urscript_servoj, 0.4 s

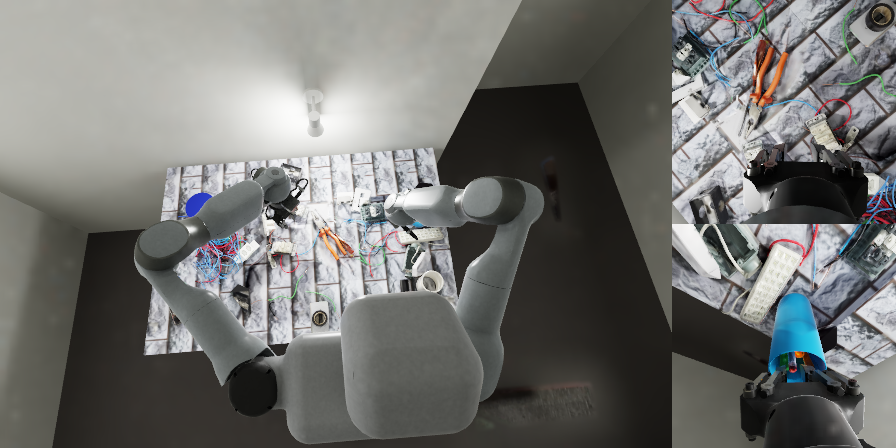R joints 57 72 -131 102 21 -37 -43, 522 -317 167, 33 -51 -80, 81 58 -4, 22. L joints 139 54 -85 -86 -15 2 63, 489 185 166, -6 -7 -100, -77 64 1, 38. Camera 53 41 1354, 33 -1 -94, -7 -100 -1
servoj([0.9871, 1.2651, -2.2792, 1.7750, 0.3644, -0.6466, -0.7455]) # right
rq_move(191) # right
servoj([2.4327, 0.9348, -1.4919, -1.5086, -0.2675, 0.0295, 1.1058]) # left
rq_move(146) # left

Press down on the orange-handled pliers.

servoj([1.0225, 1.2641, -2.2792, 1.7926, 0.3667, -0.6380, -0.7604]) # right
rq_move(190) # right
rq_move(145) # left
